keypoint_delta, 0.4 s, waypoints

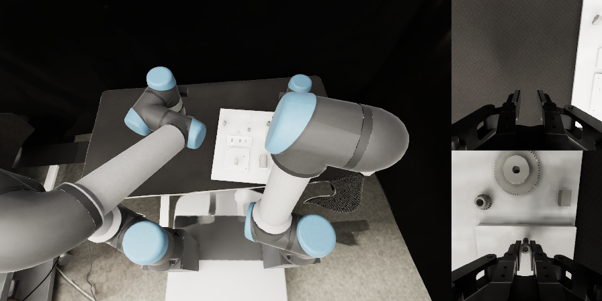R 245 890 583, 0 100 0, 100 0 -10, 12. L -194 768 518, 0 100 9, 100 0 -5, 23. Camera 949, -2 88 47, 100 2 0

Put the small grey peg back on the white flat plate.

R500504501512500497488500499 L501500500495499500504499499
